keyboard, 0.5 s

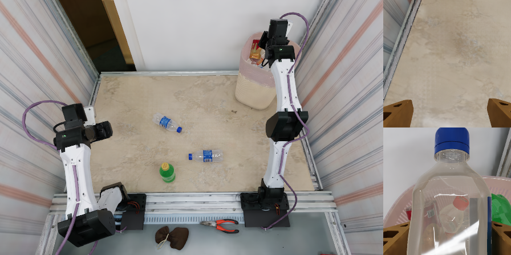R 349 605 775, 31 43 85, 91 12 -40, 54. L -379 725 394, -17 83 53, 95 0 30, 63. Camera 962, -1 87 49, 100 1 0

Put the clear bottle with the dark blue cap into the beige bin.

R> a1 f43 w13 k3 l1 z24
